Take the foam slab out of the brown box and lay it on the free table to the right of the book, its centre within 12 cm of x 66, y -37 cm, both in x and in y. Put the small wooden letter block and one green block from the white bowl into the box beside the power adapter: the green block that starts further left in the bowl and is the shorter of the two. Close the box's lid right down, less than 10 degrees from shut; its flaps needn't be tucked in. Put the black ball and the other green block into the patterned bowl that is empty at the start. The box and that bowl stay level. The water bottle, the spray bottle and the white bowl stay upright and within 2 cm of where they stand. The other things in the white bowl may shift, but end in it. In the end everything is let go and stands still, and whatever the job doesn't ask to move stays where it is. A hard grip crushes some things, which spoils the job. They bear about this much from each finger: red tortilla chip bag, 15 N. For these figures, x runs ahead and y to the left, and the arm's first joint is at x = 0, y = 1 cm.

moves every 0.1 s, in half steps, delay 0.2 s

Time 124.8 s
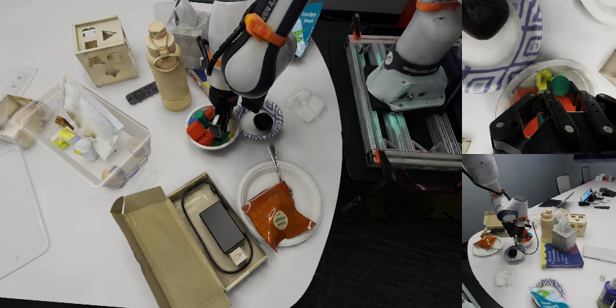C563 R491662347490596472467471410029e568512374

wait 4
R510484504
R520466507
R529446513
R538426518
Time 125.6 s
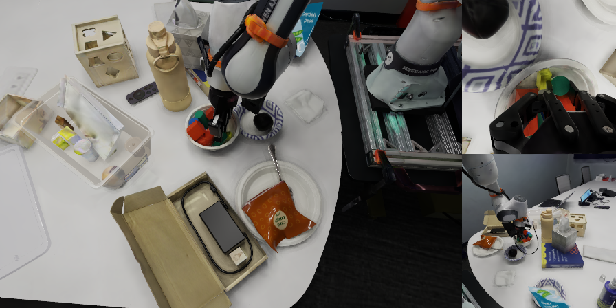C563 R491662347490596473468471410029e569512374

R539386516
R539354516
R537350512
R540362509
